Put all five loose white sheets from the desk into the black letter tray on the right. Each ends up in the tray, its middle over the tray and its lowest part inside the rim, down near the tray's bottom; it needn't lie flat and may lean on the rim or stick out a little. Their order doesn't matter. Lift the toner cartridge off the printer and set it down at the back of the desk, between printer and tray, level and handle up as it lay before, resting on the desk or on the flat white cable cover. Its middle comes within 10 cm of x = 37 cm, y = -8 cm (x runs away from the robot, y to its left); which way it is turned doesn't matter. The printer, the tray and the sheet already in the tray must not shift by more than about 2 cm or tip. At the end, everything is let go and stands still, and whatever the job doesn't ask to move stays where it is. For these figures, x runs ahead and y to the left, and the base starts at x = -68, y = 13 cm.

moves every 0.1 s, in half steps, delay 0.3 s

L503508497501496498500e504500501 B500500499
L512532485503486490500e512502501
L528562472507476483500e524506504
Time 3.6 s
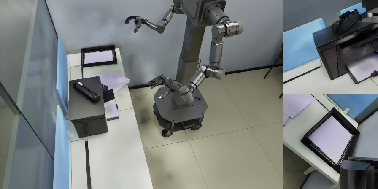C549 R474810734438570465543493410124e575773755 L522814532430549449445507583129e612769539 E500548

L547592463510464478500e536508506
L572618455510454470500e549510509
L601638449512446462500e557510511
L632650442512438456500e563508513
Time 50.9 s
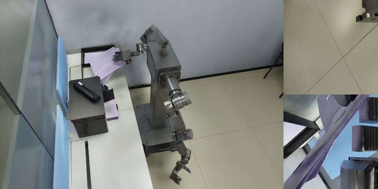C549 R428853674418552523556578527003e551850707 L591992438592533476460583461123e563865467 E500548

R469448511502506500506
R493484503502502502505
R500500498500500500505
R500500498500500500506
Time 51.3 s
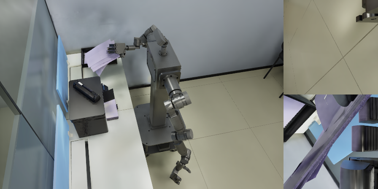C549 R418837677419551529557579523003e545850712 L591992438592533476460583461123e563865467 E500548

R500498500500500500506
R500498500500500500506
R500500498500500500505
R500500500500500500505
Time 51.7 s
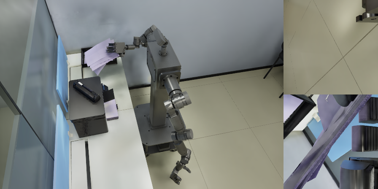C549 R418837677419551529558578523003e544850713 L591992438592533476460583461123e563865467 E500548

R500500500500500500506
R500500500500500500506
R500500500500500500506
R500500500500500500505
R500502500500500500505
R500502500500500500506
R500500500500500500506
R500500500500500500506
R500502500500500500505
R500500500500500500505
R500500500500500500506
R500500500500500500506
R500500500500500500506
R500500500500500500505
R500500500500500500505
R500500500500500500506
R500500500500500500506
R500502500500500500506
R500502500500500500505
R500500500500500500505
R500500500500500500506
R500502500500500500506
R500500500500500500506
R500500500500500500505
R500500500500500500505
R500500500500500500506
R500500500500500500506
R500502500500500500506
R500502500500500500505
R500500500500500500505
R500500500500500500506
R500500500500500500506
R500500500500500500506
R500500500500500500505
R500502500500500500505
R500502500500500500506
R500500500500500500506
R500500500500500500506
R500500500500500500505
R500500500500500500505
R500500500500500500506
R500500500500500500506
R500502500500500500506
R500502500500500500505
R500500500500500500505
R500500500500500500506
R500500500500500500506
R495502505502500500506e496502499
R481506522505500503505e482510498
R463508545511500507505e462518496
R447510570515502507506e446524492
R438510595515506507506e432528491
R437506615511508505506e421526488
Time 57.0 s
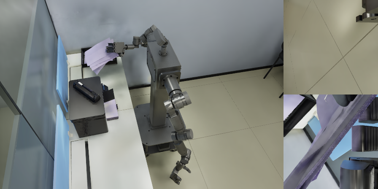C549 R414838682418549531556578526003e540852712 L591992438592533476460583461123e563865467 E500548

R442504628506510501505e415522487
R454502633500512500505e411518484
R466504624494510499506e415512485
R479504604488508497506e421506486
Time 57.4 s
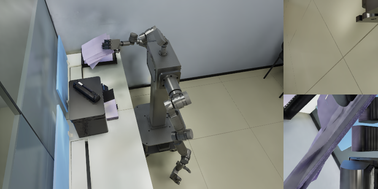C549 R403840702418544537556578529003e527857711 L591992438592533476460583461123e563865467 E500548

R488504581484506496506e433502487
R494504556486504499505e449500489
R497504530492502500505e469498493
R498502510498500500506e488500497
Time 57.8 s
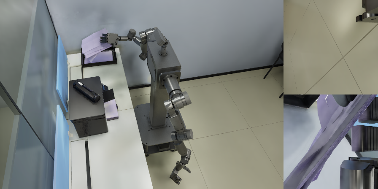C549 R397842728422549540559578519003e510859707 L591992438592533476460583461123e563865467 E500548

R500498502500500500506
R500500500500500500506
R500500500500500500505
R500500500500500500505
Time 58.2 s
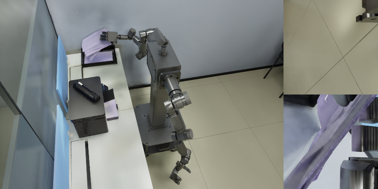C549 R396842732423551538560579516003e505859706 L591992438592533476460583461123e563865467 E500548

R500500500500500500506
R500520502500502498506e506500501
R501572506500504490506e523500507
R508632510502508480505e542500514
R522666513504510474505e552498516
R534662512504510472506e548496515
R531610507504508480506e533498509
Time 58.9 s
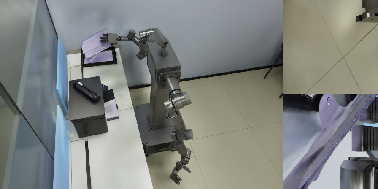C549 R396856733428555542565574515003e509859708 L591992438592533476460583461123e563865467 E500548

R514544501502502492506e514500503
R502510500498500498505
R500500500500500500505
R500500500500500500506
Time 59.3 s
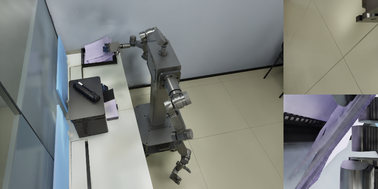C549 R402880735438563547576564513003e516858710 L591992438592533476460583461123e563865467 E500548

R500500500500500500506
R500500500500500500506
R500500500500500500505
R500500500500500500505
R500500500500500500506
R500500500500500500506
R500502500500500500506
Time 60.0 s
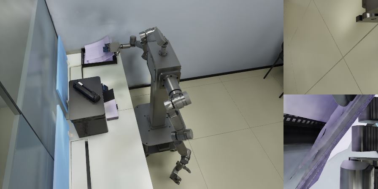C549 R402880735439563547576564513003e516858710 L591992438592533476460583461123e563865467 E500548

R500500500500500500505
R500500500500500500505
R498512500502500492506
R495524497503500486506
R493526496503500486506
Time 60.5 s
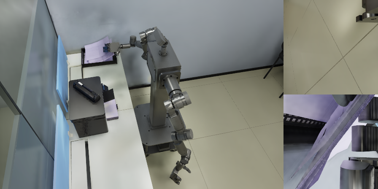C549 R402880735438563547576564513003e516858710 L591992438592533476460583461123e563865467 E500548

R493526496503500486505
R492526498504500484505
R494524499504500484506
R498512500502500492540
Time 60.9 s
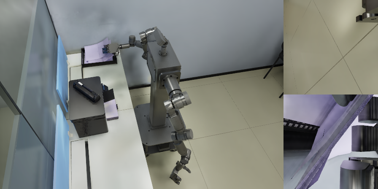C549 R401884734444568548581557514003e517858711 L591992438591533476460583461123e563865467 E500548

R500504500500500498540
R500502500500500500540
R500500500500500500540
R500500500500500500540
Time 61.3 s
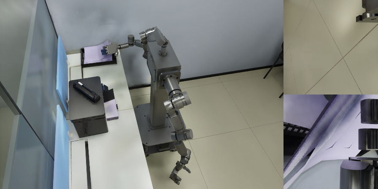C549 R400887734449571549585551515037e517857713 L591992438591533476460583461123e563865467 E500548

R500500500500500500540
R500500500500500500533
R498500500500500500517
R500502500500500500506
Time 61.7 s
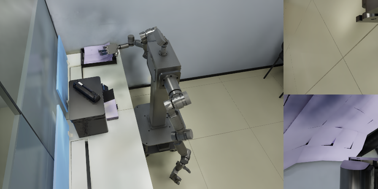C549 R400887734449571549585550515100e517857713 L591992438591533476460583461123e563865467 E500548

hold
hold
hold
R512498501
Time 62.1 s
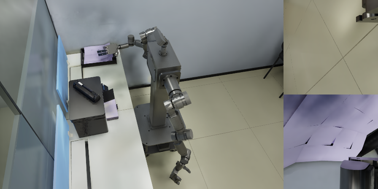C549 R400887734449571549585550515116e517857713 L591992438591533476460583461123e563865467 E500548

R524498503500500498500
R528498504
R527498506501500496500
R527498506
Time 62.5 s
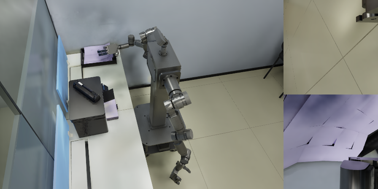C549 R402887734450571549586550515116e519857713 L591992438591533476460583461123e563865467 E500548

R525498506
R526500504500500498500
R528500504
R530498505501500496500
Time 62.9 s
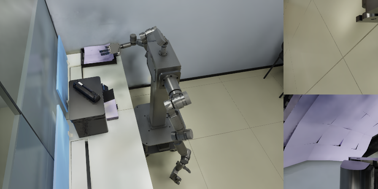C549 R407887736451572550586548515116e523856713 L591992438591533476460583461123e563865467 E500548

R530498505
R527498506
R525498506500500498500
R528466496499498494500
